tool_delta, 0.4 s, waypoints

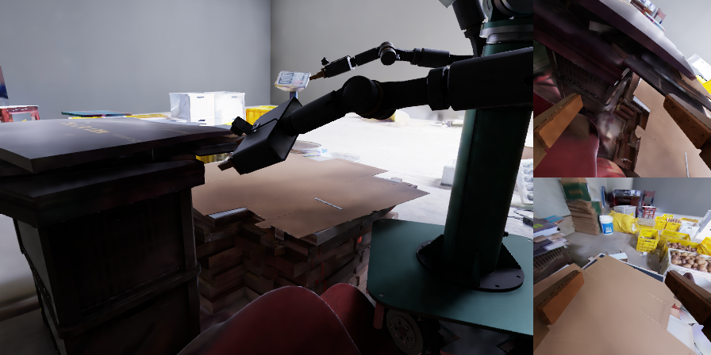R 192 1 1368, -88 35 33, 34 -4 94, 72. L -66 145 640, -71 44 55, 37 -43 82, 72. Camera 735, 0 29 96, 100 0 0

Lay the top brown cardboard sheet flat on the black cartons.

R500500500500500500500 L363514466488475454500
